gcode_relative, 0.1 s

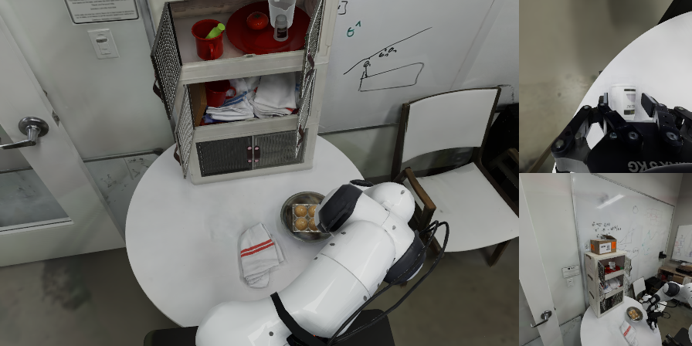R 376 -298 35, -49 10 -87, 20 98 1, 58. Camera -118 18 1389, 56 -5 -83, -9 -100 0

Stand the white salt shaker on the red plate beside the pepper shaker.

G91 G1 X0.1 Y-0.3 Z-0.1 A-0.1 B0.0 C-0.1 S17.8
